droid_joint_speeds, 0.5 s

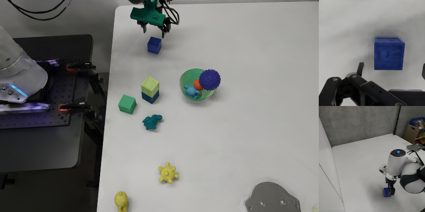R joints 21 38 8 -122 -14 158 -25, 482 275 96, 0 -1 -100, -91 41 0, 88. Camera 461 -462 789, 3 46 -89, 100 -6 0

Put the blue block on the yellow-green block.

[0.01, 0.09, -0.02, 0.06, -0.03, 0.05, 0.01, 0.00]
